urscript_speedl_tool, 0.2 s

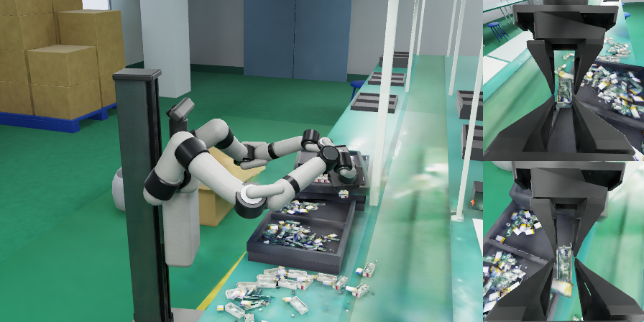R 343 690 1616, 3 75 66, 100 -8 4, 34. L 344 692 1643, 6 48 -88, -100 7 -3, 27. Base. Camera 875, 0 34 94, 100 0 0

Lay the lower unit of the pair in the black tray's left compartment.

speedl(in_tool([0.005, 0.002, -0.005, 0.00, -0.01, -0.02]), a=5) # right
rq_move(157) # right
speedl(in_tool([0.000, 0.000, 0.000, 0.00, 0.00, 0.00]), a=5) # left
rq_move(206) # left
set_base([0.000, 0.000, 0.00])
